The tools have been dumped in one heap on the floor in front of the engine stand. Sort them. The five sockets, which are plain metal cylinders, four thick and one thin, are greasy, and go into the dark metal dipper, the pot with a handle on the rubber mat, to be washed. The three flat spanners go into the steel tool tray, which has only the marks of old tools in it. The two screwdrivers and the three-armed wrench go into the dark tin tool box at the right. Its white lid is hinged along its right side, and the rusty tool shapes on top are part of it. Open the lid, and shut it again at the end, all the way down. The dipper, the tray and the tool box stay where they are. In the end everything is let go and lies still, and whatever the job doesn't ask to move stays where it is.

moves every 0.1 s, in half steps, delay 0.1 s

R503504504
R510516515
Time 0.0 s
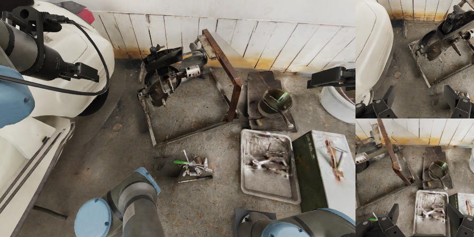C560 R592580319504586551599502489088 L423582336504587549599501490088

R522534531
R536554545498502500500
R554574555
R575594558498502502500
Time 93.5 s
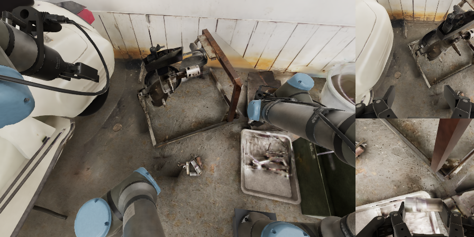C560 R594686355478598505543505590064 L423582336504587549599501490088

R604506641505494507490
R618512637505494509490
R626516626507494507490
R632522609507494507490
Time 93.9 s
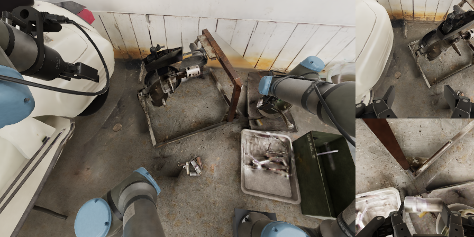C560 R613686381474596508540504592064 L423582336504587549599501490088

R630524591507496507490
R619524573505496507490
R602522555505496505490
R578520538505496503490
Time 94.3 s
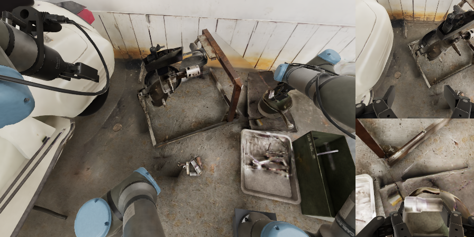C560 R635690397469595511537501593064 L423582336504587549599501490088

R549514522
R521508507
R504504501
hold
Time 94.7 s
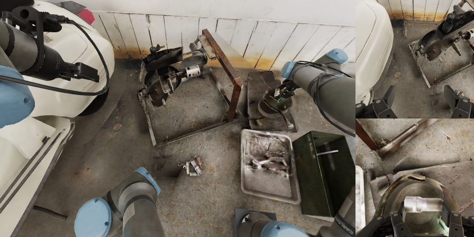C560 R644692401468594512536500593064 L423582336504587549599501490088

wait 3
R496512501
R492522503
R492532503
R494536501
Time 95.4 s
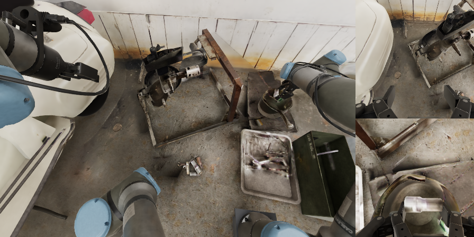C560 R643694401468594512536500593064 L423582336504587549599501490088

R498536500
R498534500
R498534500
R498534498
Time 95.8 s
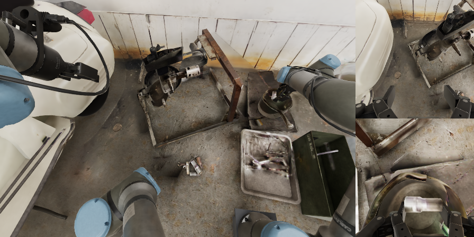C560 R643700402468594512536500593064 L423582336504587549599501490088

R498536498
R498536498
R498536500
R498534500
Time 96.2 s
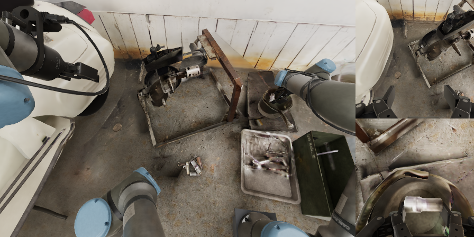C560 R643706402468594512536500593064 L423582336504587549599501490088

R498534498
R498534498
R498536498
R498536498
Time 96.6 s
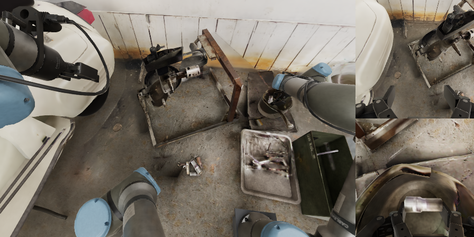C560 R643712402468594512536500593064 L423582336504587549599501490088

R498536500
R498534500
R498534500
R498532500
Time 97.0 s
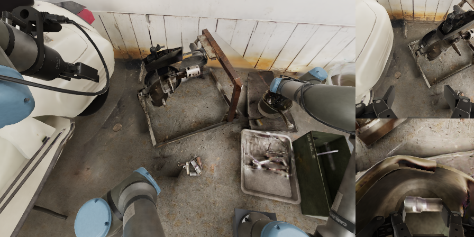C560 R643718401468594512536500593064 L423582336504587549599501490088

R498534500
R498532502
R498528502
R498522502
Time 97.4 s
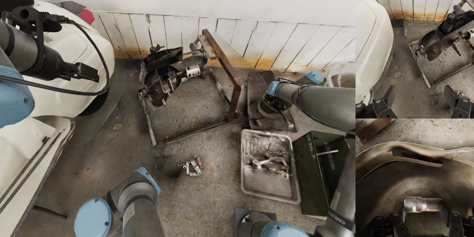C560 R643724401468594512536500593064 L423582336504587549599501490088

R498516500
R498510502
R498506500500500500514
R498504500500500500514
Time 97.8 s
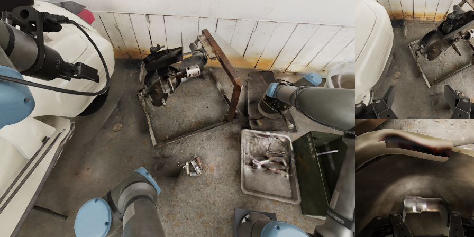C560 R643727401468594512536500593064 L423582336504587549599501490088

R498500500500500500514
R498500500500500500508
R498494500
R498490500
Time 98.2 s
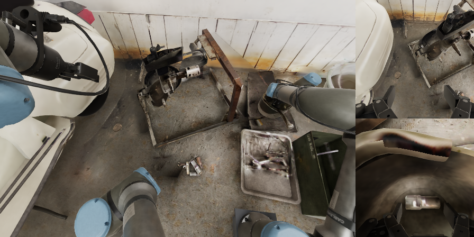C560 R643727402468594512536500593078 L423582336504587549599501490088

R500478498
R500470500
R500464500
R500466500
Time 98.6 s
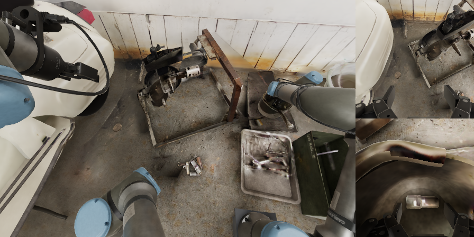C560 R643724401468594512536500593078 L423582336504587549599501490088

R500464500
R500466500
R500466500
R500466500
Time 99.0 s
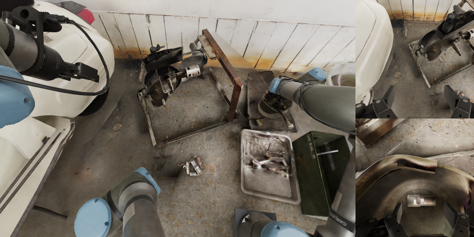C560 R643718402468594512536500593078 L423582336504587549599501490088

R500464500
R500464500
R500464500
R500466500
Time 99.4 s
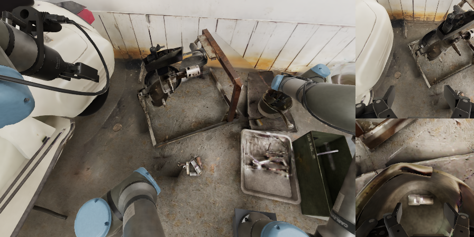C560 R643712402468594512536500593078 L423582336504587549599501490088

R500466498
R500466500
R500464500
R500466500
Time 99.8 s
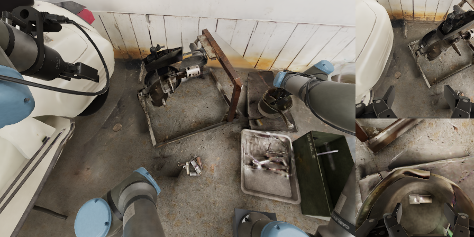C560 R643707401468594512536500593078 L423582336504587549599501490088

R500462502
R500464502
R500464502
R500464502
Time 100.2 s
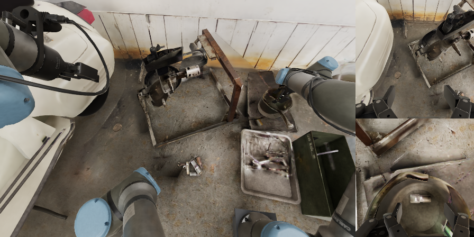C560 R642701401468594512536500593078 L423582336504587549599501490088

R500462502500500500460
R500462502500500500460
R500462502500500500460
R500464502502500500463
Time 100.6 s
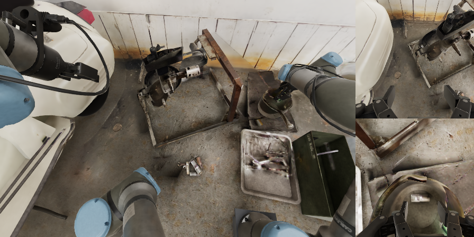C560 R642696401468594511536501593050 L423582336504587549599501490088

R500474502502500500480
R500486502502500500487
hold
hold
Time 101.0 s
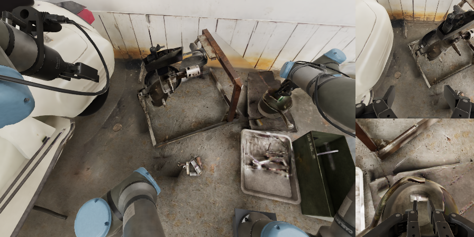C560 R642692402468594512536500593022 L423582336504587549599501490088

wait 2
R495496497498502500500
R478492489496506501500
R452488474494512499500
R426482460492516497500
R408478444490522497500
R393474428488526498500
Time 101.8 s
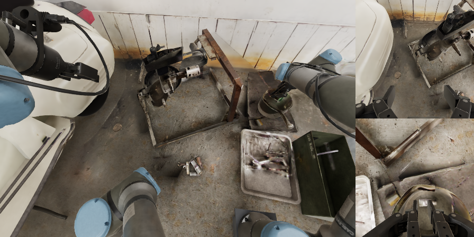C560 R633690396470595511543504590021 L423582336504587549599501490088

R383476409487530496500
R380476389487532494500
R380482373487536494500
R388486360487536494500
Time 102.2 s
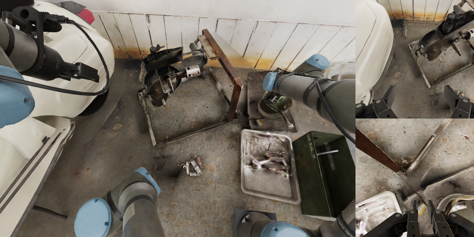C560 R613686379474596508559509580021 L423582336504587549599501490088

R395492353489536493500
R411498347491536493500
R423504347491534495500
R438508355493532495500
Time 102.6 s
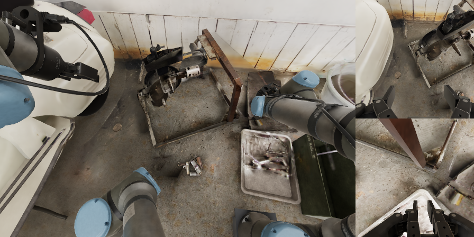C560 R595685352479598507576512564021 L423582336504587549599501490088

R452510371493526495500
R465510392495522495500
R477510418497516496500
R487506447500512498500
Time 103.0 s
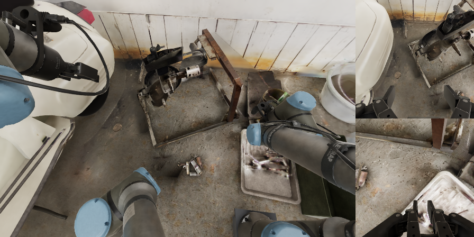C560 R586687329483598506586512550021 L423582336504587549599501490088

R495502478
R499500494
hold
hold
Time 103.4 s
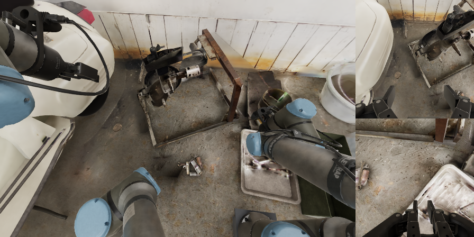C560 R585687325484598507588511546021 L423582336504587549599501490088

hold
R490504503
R463514511496498499500
R422530519494498497500
R380544522491498493500
R347556519493498491500
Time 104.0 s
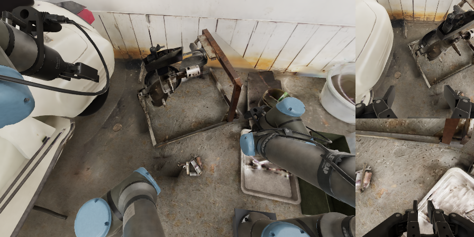C560 R576690327485599504588511547021 L423582336504587549599501490088

R325564506492498489500
R311568491494496489500
R309570474496498488500
R316568456498496488500
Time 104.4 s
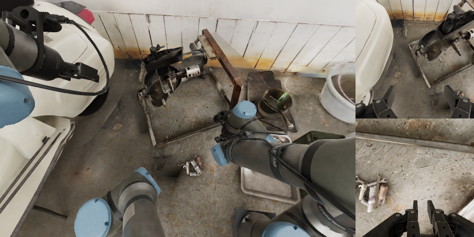C560 R545701327492600500587507548021 L423582336504587549599501490088

R335564446500498488500
R363554442501498490500
R396542450501498492500
R437528464
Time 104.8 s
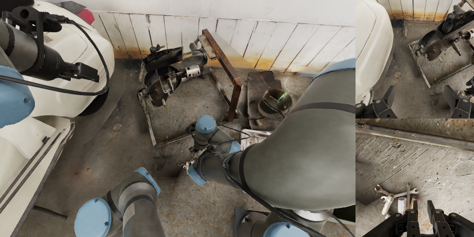C560 R517712318499600500587501549021 L423582336504587549599501490088

R470512486
R492504497
hold
hold
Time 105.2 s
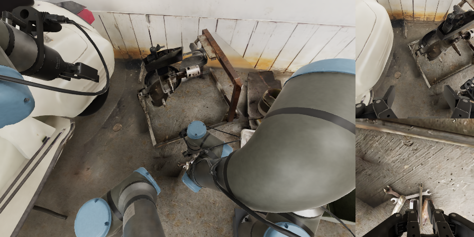C560 R511715314500600500587500550021 L423582336504587549599501490088

hold
R500512500
R500522500
R500530500
R500530500
R500520500
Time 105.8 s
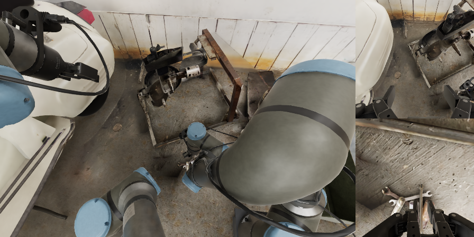C560 R511718314500600500587500550021 L423582336504587549599501490088

R498518502
R498518502
R500520502
R500518500
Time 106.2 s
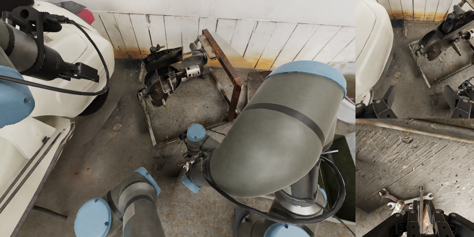C560 R511722314500600500587500550021 L423582336504587549599501490088

R500516500
R500518500
R500514500
R500514500
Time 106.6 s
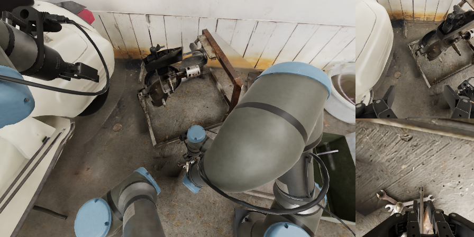C560 R511725314500600500587500550021 L423582336504587549599501490088

R498512502
R498512502
R498510502
R500510500
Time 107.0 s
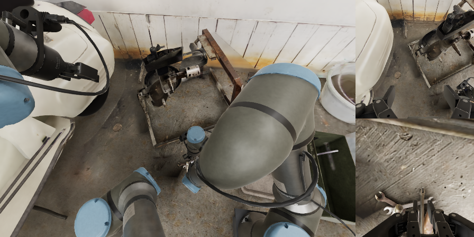C560 R511727315500600500587500550021 L423582336504587549599501490088

R500508500
R500506500
R500506500
R500506500
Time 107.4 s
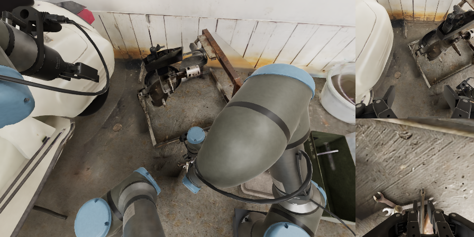C560 R511728314500600500587500550021 L423582336504587549599501490088

R500506500
R500506502
R498506502
R498506502
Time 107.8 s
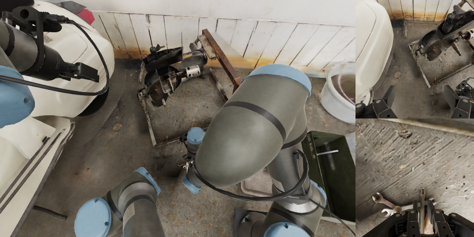C560 R511729314500600500587500550021 L423582336504587549599501490088

R500506500
R500506500
R500506500
R500508500
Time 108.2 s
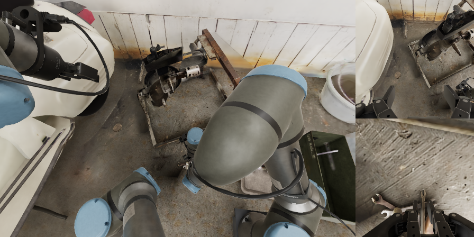C560 R511730314500600500587500550021 L423582336504587549599501490088

R500506500
R500504500
hold
hold
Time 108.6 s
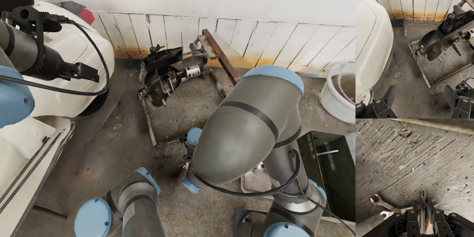C560 R511731314500600500587500550021 L423582336504587549599501490088

hold
R500500500500500500479
R500500500500500500479
R500500500500500500481
R500498500500500500493
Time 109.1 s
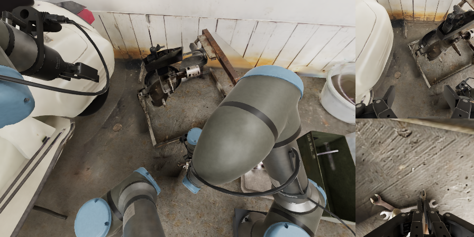C560 R511731314500600500587500550007 L423582336504587549599501490088

R500498500500500500493
R500498500500500500493
R500492500
R500486500
R500476500
R500474500
R500470500
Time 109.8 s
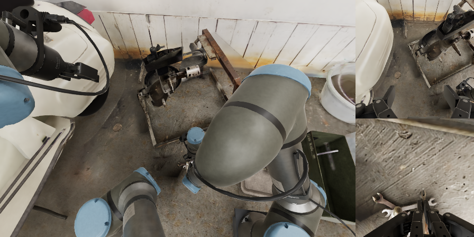C560 R511728315500600500587500550007 L423582336504587549599501490088

R500470500
R500470500
R500470500
R502472500
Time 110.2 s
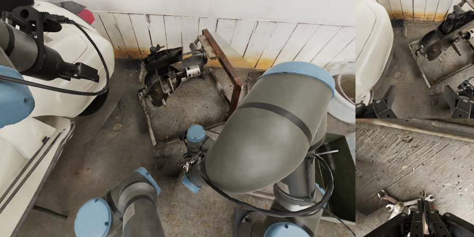C560 R511723315500600500587500550007 L423582336504587549599501490088

R502470500
R502472500
R500470500
R500482500
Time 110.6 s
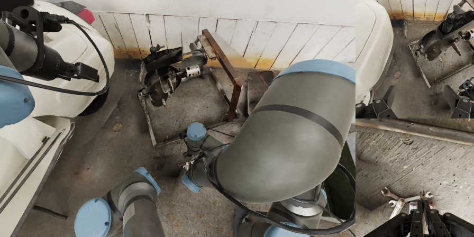C560 R511718315500600500587500550007 L423582336504587549599501490088

R500490500
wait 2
R513502506502504500493
R545506520504514501493
R596512539508526503493
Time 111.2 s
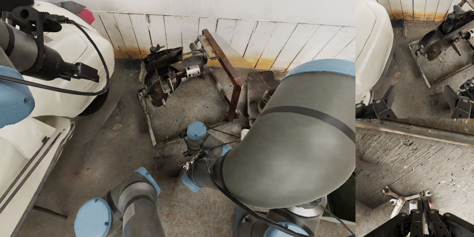C560 R512716315500600500587500549007 L423582336504587549599501490088

R646518551511540505493
R689520551515550504493
R717518539517558504493
R737514518519562504493
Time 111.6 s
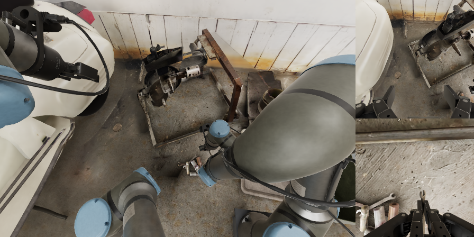C560 R538719324498600508597500525007 L423582336504587549599501490088

R739506492518562502493
R728500467518562500493
R703494450516556498493
R670492443514550498493
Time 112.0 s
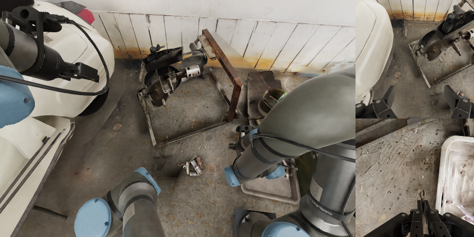C560 R580720322503598520599500487007 L423582336504587549599501490088

R630490446510538499493
R579494461506524497493
R536498481502510500493
R509500493
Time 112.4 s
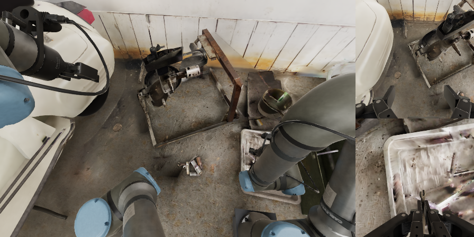C560 R601718314509597524594500466007 L423582336504587549599501490088

hold
hold
hold
R500510500
R500520500
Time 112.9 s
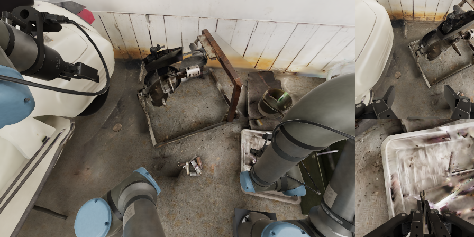C560 R602718313509597524594500465007 L423582336504587549599501490088

R500528500
R500528502
R500528502
R500528502
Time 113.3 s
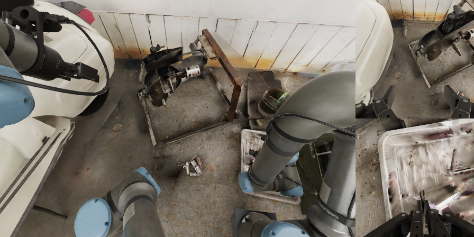C560 R602723313509597524594500465007 L423582336504587549599501490088

R500528500
R500528500
R500524500
R500520500
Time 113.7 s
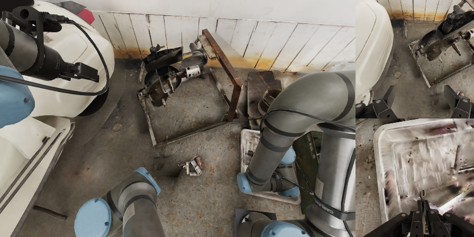C560 R602728313509597524594500465007 L423582336504587549599501490088

R500514500
R500510502
R500506502500500500518
R500504502500500500518
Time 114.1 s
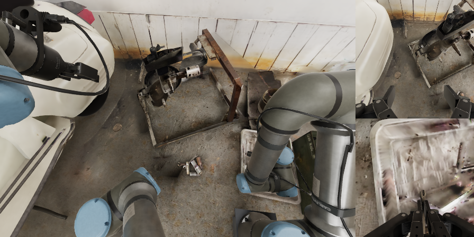C560 R602730313509597524594500465007 L423582336504587549599501490088

R500502500500500500518
R500500500502500500505
R500494500
R500490498
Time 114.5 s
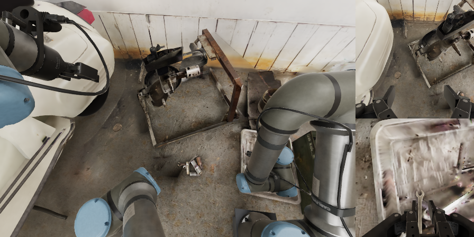C560 R602730313509597525594500465025 L423582336504587549599501490088

R498480500
R498476500
R500472500500500500515
R500472500500500500515
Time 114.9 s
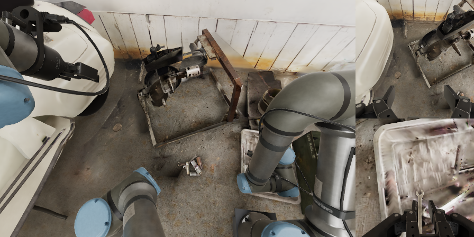C560 R602727313509596525594501465026 L423582336504587549599501490088

R500470500500500500514
R500470500
R500480500
R500492500
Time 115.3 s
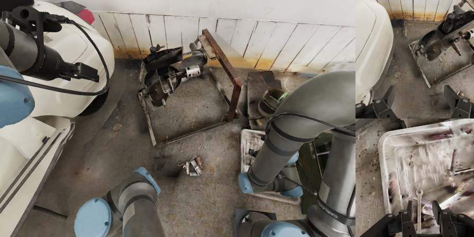C560 R602722313509596525594501465040 L423582336504587549599501490088

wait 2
R494500501498498500500
R475502507496494501500
R446506515490486501500
R414508524486476504500
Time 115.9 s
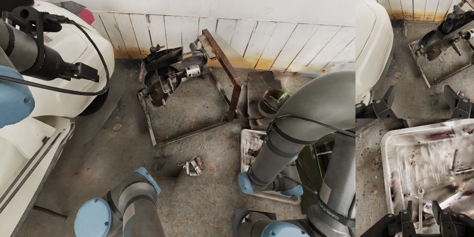C560 R600722314508597523595500467040 L423582336504587549599501490088

R390508525482470504500
R368504522480464505500
R350500512478460503500
R338494500474458504500
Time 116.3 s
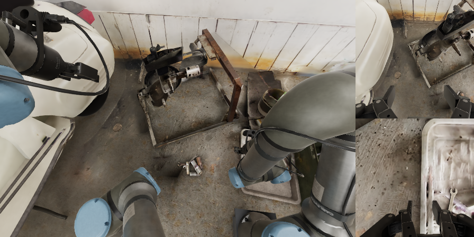C560 R580723317502599513599500486040 L423582336504587549599501490088

R334488484474456502500
R334480470472456500500
R340474455473456498500
R349468444473458496500
